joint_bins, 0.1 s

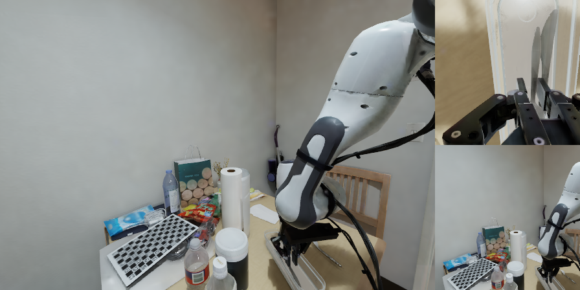R joints 0 31 -5 -132 7 162 21, 507 -62 36, -1 -2 -100, 52 86 -2, 20. Camera 259 403 510, 80 -58 -15, -59 -80 -4

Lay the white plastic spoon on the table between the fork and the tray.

128 128 128 128 127 128 128 59
